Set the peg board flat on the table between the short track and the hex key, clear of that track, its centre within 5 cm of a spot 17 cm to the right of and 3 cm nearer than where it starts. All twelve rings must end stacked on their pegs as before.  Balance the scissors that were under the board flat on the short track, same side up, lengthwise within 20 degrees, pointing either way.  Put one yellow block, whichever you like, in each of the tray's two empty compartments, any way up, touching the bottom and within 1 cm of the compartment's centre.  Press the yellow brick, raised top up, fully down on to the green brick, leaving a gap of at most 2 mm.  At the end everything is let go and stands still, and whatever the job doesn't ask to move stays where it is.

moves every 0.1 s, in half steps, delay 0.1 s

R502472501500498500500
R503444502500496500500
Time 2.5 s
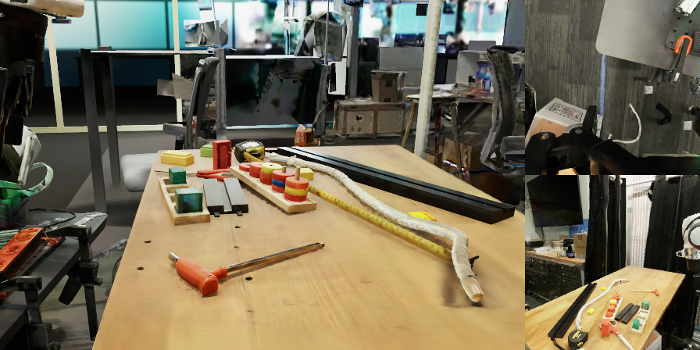C516 R419539398482598491478505597080e327433448

R527438520503480500500
R552438538506464499500
R546456542506468499500
R554470548507464500500
R559480551508460503500
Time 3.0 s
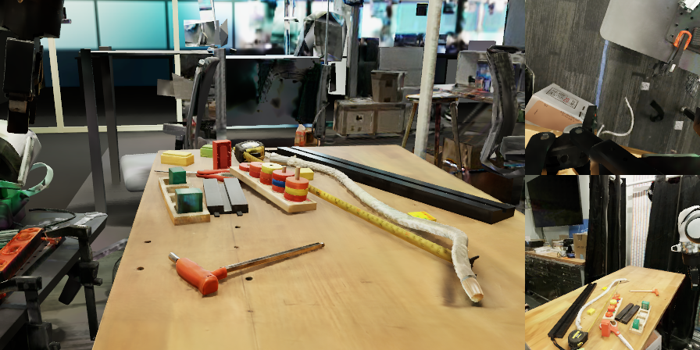C516 R426532402486598489463505593080e326433446

R550486540508466503500
R562488543508464503500
R570492547508458503500
R562492538507466500500
R571494542507464500500
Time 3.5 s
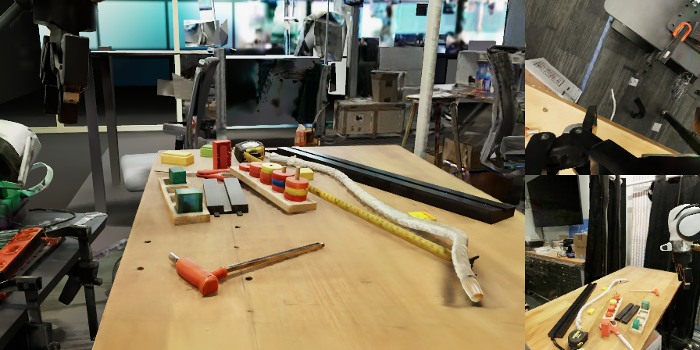C516 R436531410487599489442502581080e331431442

R577494547507458500500
R564492537507466500500
R571494542507464500500
R577494547507458500500
R566494539507466500500
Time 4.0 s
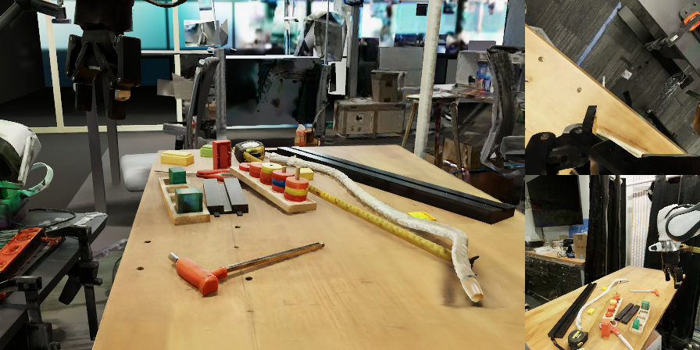C516 R445531417490599489426500567080e338429440

R572494543507464500500
R580494546507458500500
R566494539506466499500
R572494543507464500500
R579494548507458500500
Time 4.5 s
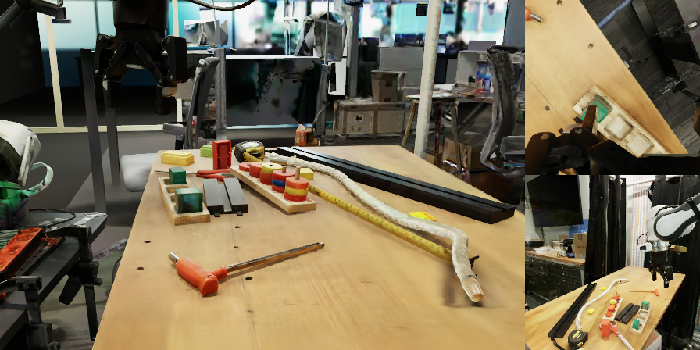C516 R456531425493599490412498548080e347428439

R568494540507466500500
R574494542507464500500
R580496546508458499500
R568496540508466499500
R574496545507464500500
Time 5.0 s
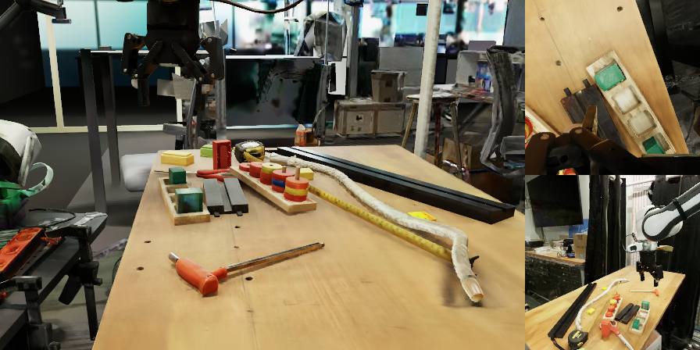C516 R467531432495599491403498525080e356427440

R580496546507458500500
R569494538506466499500
R575496543507464500500
R582496548508458499500
R569494541508466499500
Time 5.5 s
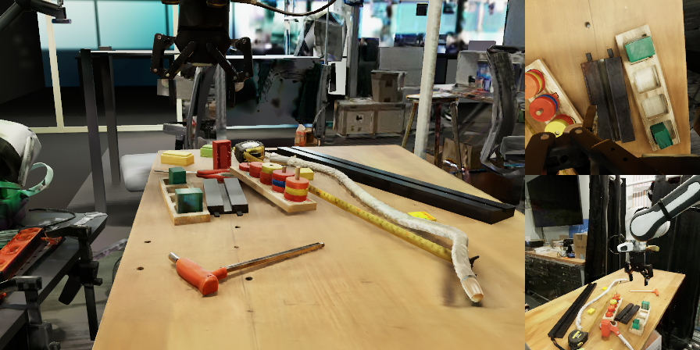C516 R477531440497600493400497502080e365427442

R574496545506464499500
R579496548507460500500
R569496541506466499500
R569496541506468499500
R563496539506468499500
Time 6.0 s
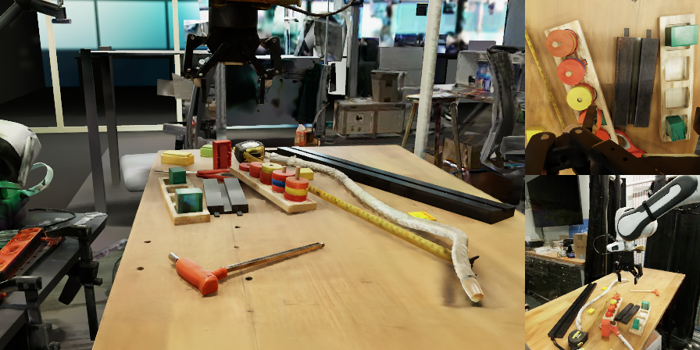C516 R488531447499600495402498479080e374429445

R562494538507470500500
R556494536507474500500
R541494525506482499500
R533494522504486501500
R529492521504486501500
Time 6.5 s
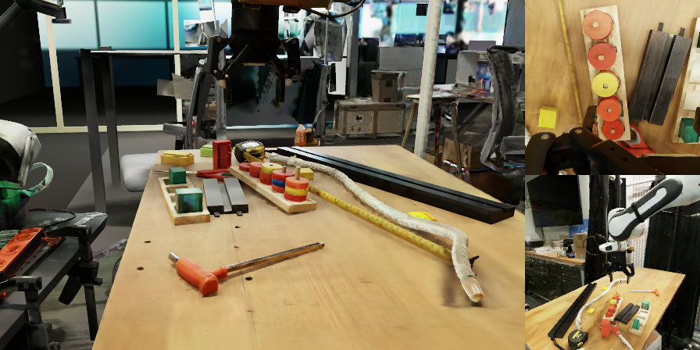C516 R496531452500600497407499464080e381430448

R529492521504486501500
R528492523504488501500
R526492522506488502500
R526492522506488502500
R523492519506490502500
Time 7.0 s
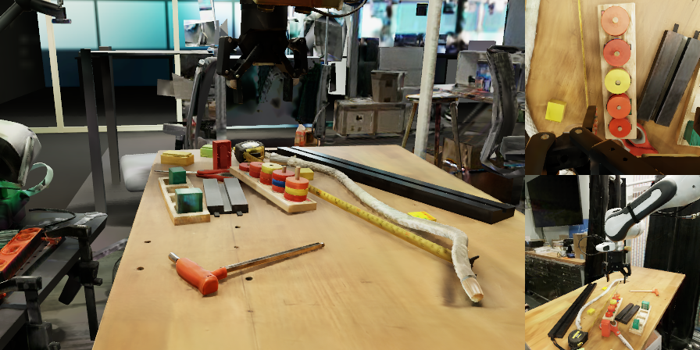C516 R499531454501600498410500457080e384431449

R517492515503492502500
R511492513503494502500
R507492510
R506492509
R506492509
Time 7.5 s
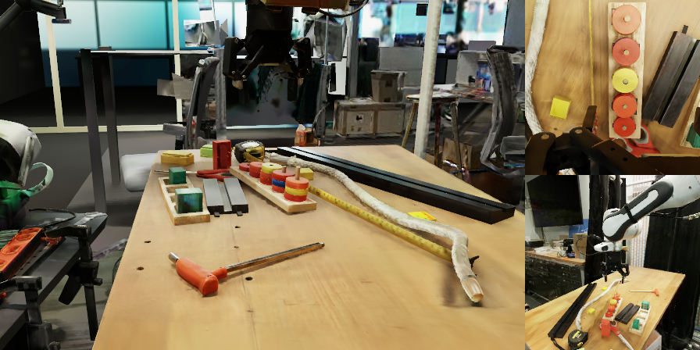C516 R501531455501600499411500454080e386432449

R504492508
R504496505
hold
hold
hold
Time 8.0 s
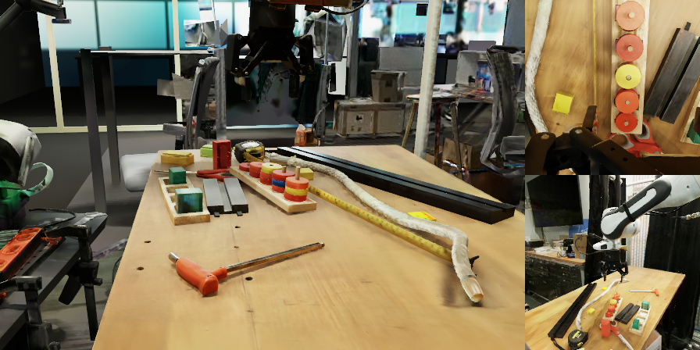C516 R502530457500600500412500453080e387432450

hold
hold
hold
R502528497499500504487
R505558494500500507487
R508572493500500510490
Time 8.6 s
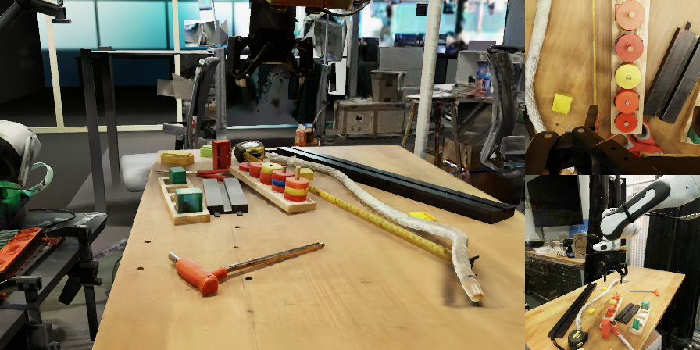C516 R502532457499600500412499453073e388433450

R512588491499500512500
R518594489499498512500
R523598489500498510500
R522574491
R519570494
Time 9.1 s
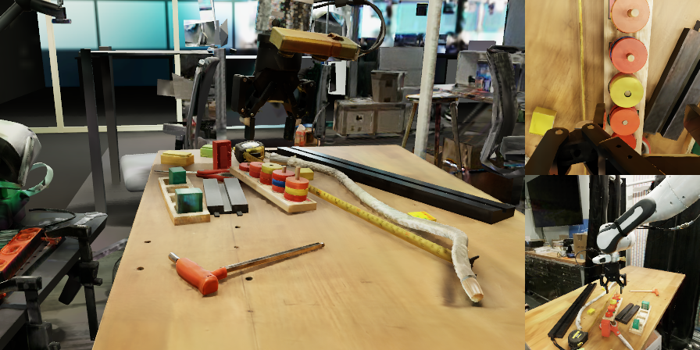C516 R502549455489599500413490452067e398438452

R515562496
R510556497
R507552498
R502546497
R500534497
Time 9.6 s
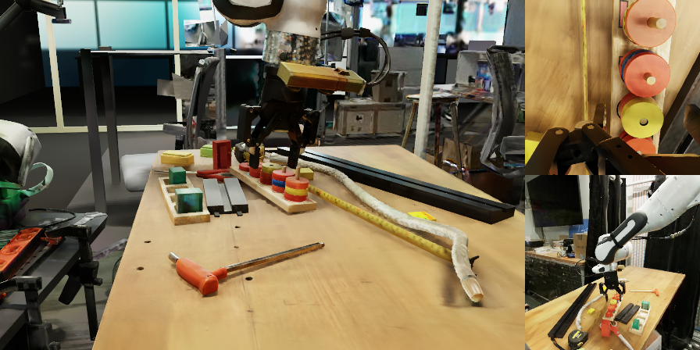C516 R503559455488599499413489452067e403441453

R497528498
R497524498
R497524498
R497524498
R495526496
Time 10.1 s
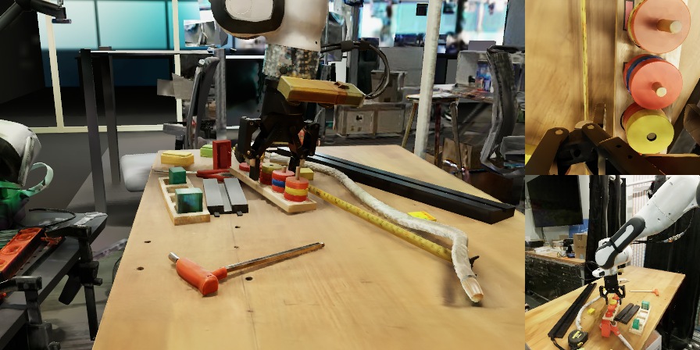C516 R503563455488599499413489452067e405442454

R495524496
R497518498
R497512498
R497508498
R497506498
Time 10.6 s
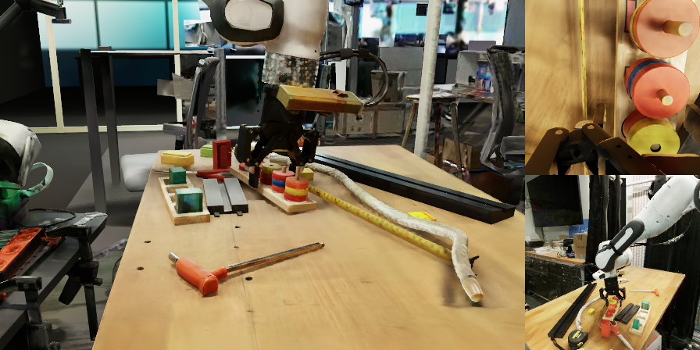C516 R503566455488599499413489452067e406443454

R497504498
R497504498
R496504499
R496500499
R494496501
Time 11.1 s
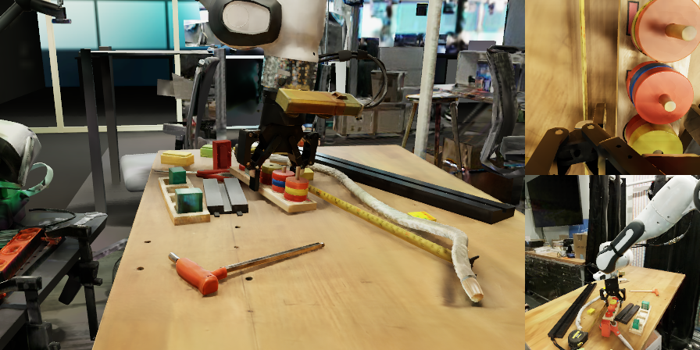C516 R503567455489599500413490452067e406443454

R494492501
R496492502
R497492500
R498496499
hold
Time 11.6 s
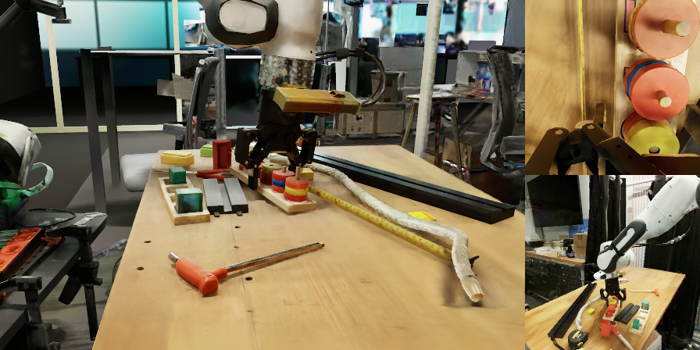C516 R503566455490600500413491452067e405442453

hold
hold
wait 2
R502502501499500502460
R502502501499500502460
R502502501499500502460
